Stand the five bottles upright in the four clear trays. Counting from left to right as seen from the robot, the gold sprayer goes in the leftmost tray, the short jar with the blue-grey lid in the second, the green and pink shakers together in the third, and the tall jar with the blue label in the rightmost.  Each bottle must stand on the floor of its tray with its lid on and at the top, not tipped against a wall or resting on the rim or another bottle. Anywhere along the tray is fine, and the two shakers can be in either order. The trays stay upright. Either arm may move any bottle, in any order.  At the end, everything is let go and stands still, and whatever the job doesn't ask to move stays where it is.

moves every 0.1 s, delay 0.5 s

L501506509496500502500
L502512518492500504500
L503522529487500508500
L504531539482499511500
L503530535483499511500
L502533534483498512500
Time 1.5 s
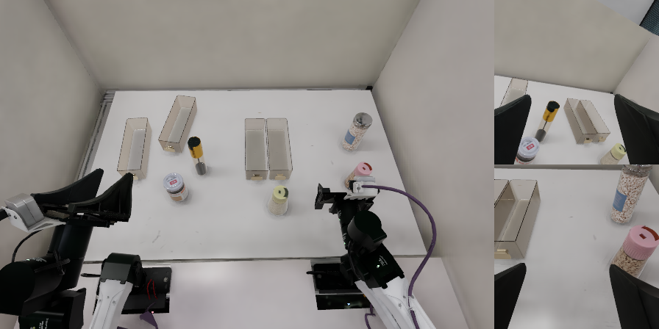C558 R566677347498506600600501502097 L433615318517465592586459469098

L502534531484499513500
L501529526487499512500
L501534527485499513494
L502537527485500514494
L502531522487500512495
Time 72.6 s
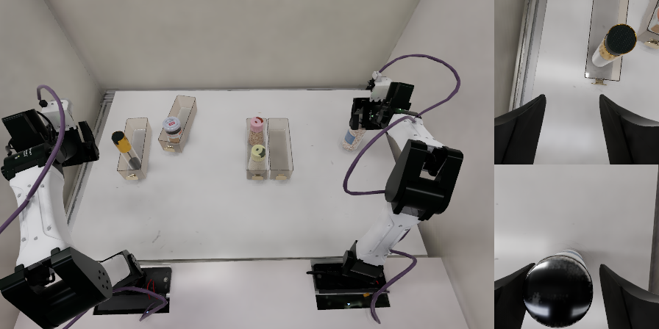C558 R599684411494565575600502506072 L388656360483565574598501521064

R502498500500501500482
R503489503502500499482
R503480505504500499490
R504464510507500498490
R505448514511500497490
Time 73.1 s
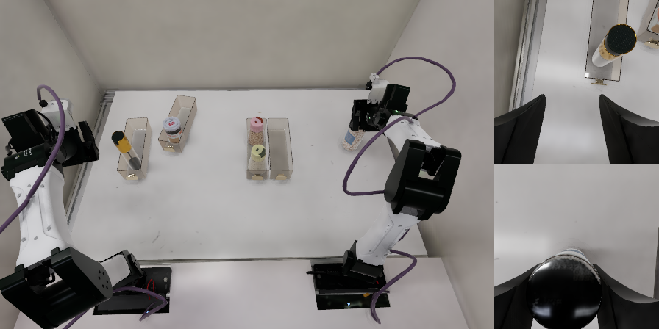C558 R598685410494566575600502505057 L388656360483565574598501521064

R496433513512500497490
R486419513513500497490
R485424511513499497490
R468420506513498498490
R475430503512499499490
R465426499512500499490
R475433502512500500490
R472433501513500500490
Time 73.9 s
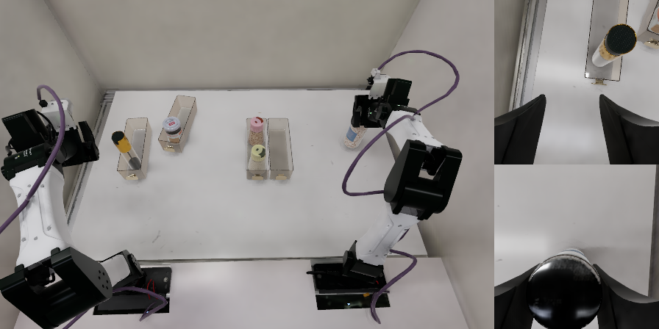C558 R597680411496567574600501504057 L388656360483565574598501521064

R468433500513500500490
R463433499513501500490
R470436500513500500490
R468436501514500501490
R468437500514501501490
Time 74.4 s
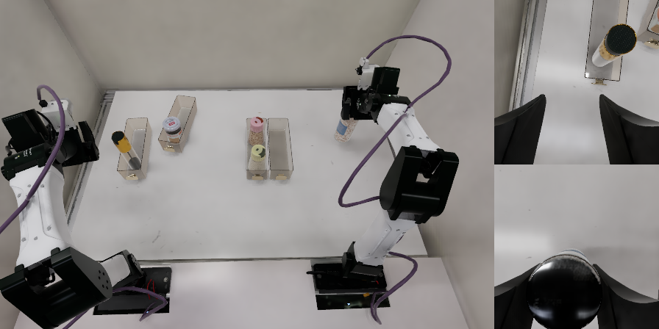C558 R586672411495567574600501506057 L388656360483565574598501521064

R463438499514502501490
R469440499514501501490
R466440499514501502490
R468441499514502503490
R464441499514503502490
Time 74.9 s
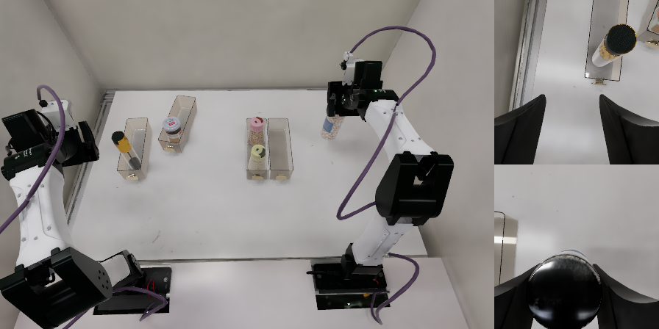C558 R572667409493568573600502507057 L388656360483565574598501521064

R471443500514502503490
R467446499513502503490
R468450499512503504490
R463452498512503503490
R460461497509502503490
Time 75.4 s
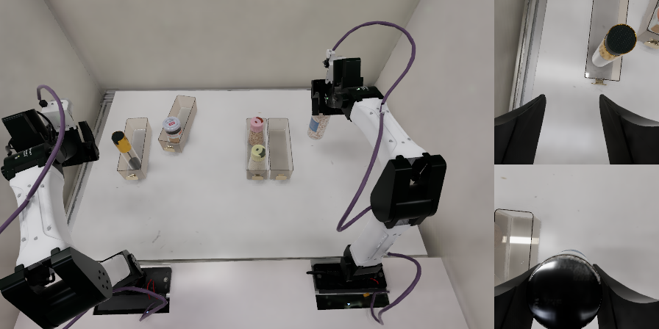C558 R559663408493568573600501508057 L388656360483565574598501521064

R463471496506502502490
R473479497504503501490
R481485500503504500490
R488485502503504500490
R492483503504504500490
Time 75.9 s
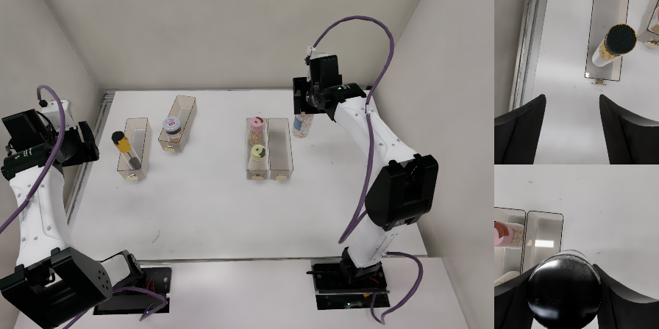C558 R544659405492566575600501509057 L388656360483565574598501521064

R494480505506503501490
R495479506507503501490
R495480506507502502490
R494483506507502501490
R494485506507502501490
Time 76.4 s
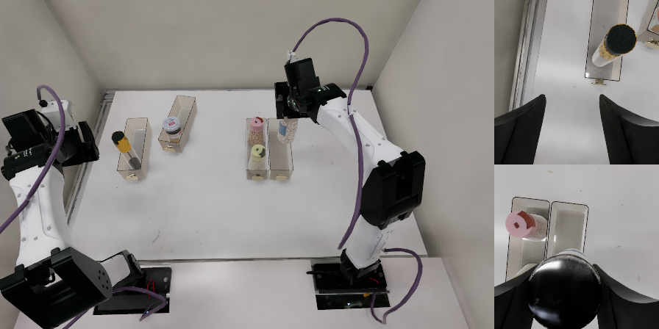C558 R533661401493570572600501509057 L388656360483565574598501521064

R494488506506502501490
R495488507506501501490
R497487507506501501490
R499486507506501501490
R499485507507501501490
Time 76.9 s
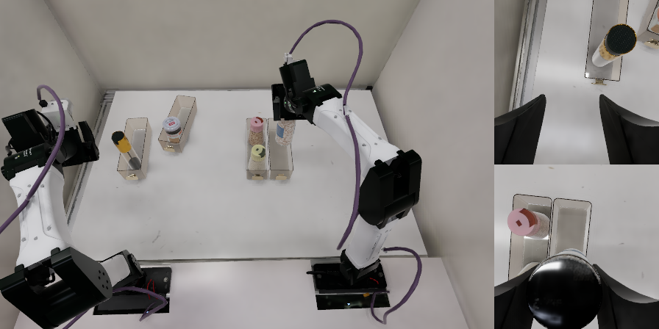C558 R531662400494570571600500508057 L388656360483565574598501521064

R499484507507501501490
R499484507507501501490
R499483507507501501490
R498484506506501501490
R499486504504501501490
